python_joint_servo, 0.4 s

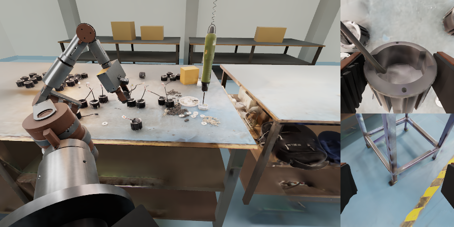R joints -101 77 113 -100 26 45 -11, 673 -469 -340, 77 0 -64, 0 -100 0, 72. L joints -11 -10 -35 -101 -104 115 28, 425 724 119, 32 -15 -93, -70 -70 -13, 51. Torso joints 232. Base. Head 49 31. Camera 122 55 437, 57 64 -51, 75 -66 0
right.servo_j([-1.761, 1.350, 1.980, -1.737, 0.452, 0.783, -0.191])
right.gripper.move(0.072)
left.servo_j([-0.200, -0.183, -0.618, -1.756, -1.815, 2.009, 0.481])
left.gripper.move(0.051)
torso.move(0.232)
base.move(0.000, 0.000, 0.000)
head.move(0.849, 0.549)

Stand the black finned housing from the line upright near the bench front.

left.servo_j([-0.100, -0.496, -0.829, -1.513, -2.038, 1.986, 0.563])
left.gripper.move(0.046)
base.move(0.000, 0.000, 0.003)
